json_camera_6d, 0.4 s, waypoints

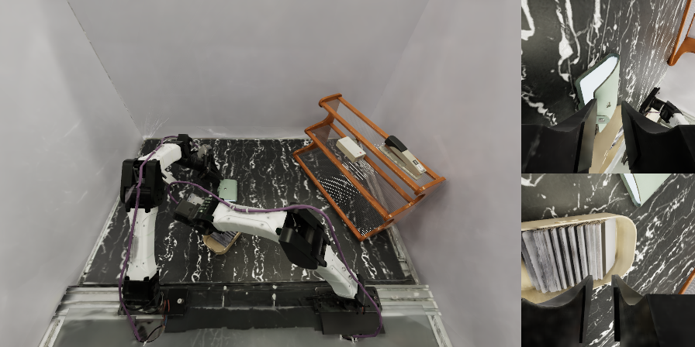R -119 164 788, 0 3 100, 48 -88 3, 21. L -180 21 948, 77 30 56, 62 -53 -58, 26. Camera 812, 1 -62 -79
{"right": {"position": [-0.119, 0.164, 0.788], "rotation": [-0.876, -0.483, 0.013, 0.483, -0.875, 0.030], "gripper": 0.021}, "left": {"position": [-0.180, 0.021, 0.948], "rotation": [-0.116, -0.795, 0.596, 0.624, -0.525, -0.579], "gripper": 0.026}}

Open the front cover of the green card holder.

{"right": {"position": [-0.119, 0.164, 0.788], "rotation": [-0.875, -0.484, 0.011, 0.484, -0.875, 0.030], "gripper": 0.021}, "left": {"position": [-0.188, 0.032, 0.964], "rotation": [-0.074, -0.794, 0.603, 0.621, -0.510, -0.595], "gripper": 0.026}}
